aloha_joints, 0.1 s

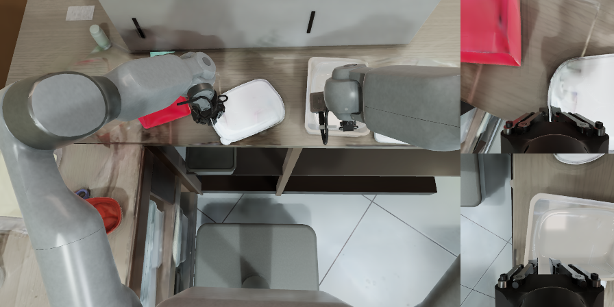R joints 75 75 -135 104 71 -31 -28, 502 -246 92, 21 -24 -95, 98 5 20, 20. L joints 124 79 -55 -82 157 22 -40, 522 129 24, 3 0 -100, 41 -91 1, 5. Camera 148 4 918, 30 7 -95, 2 -100 -7
[2.168, 1.379, -0.955, -1.429, 2.743, 0.386, -0.697, 0.06, 1.303, 1.317, -2.352, 1.815, 1.244, -0.544, -0.486, 0.23]

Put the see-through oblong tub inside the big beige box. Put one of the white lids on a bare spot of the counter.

[2.190, 1.384, -0.952, -1.415, 2.752, 0.377, -0.683, 0.00, 1.304, 1.317, -2.354, 1.816, 1.246, -0.545, -0.488, 0.24]
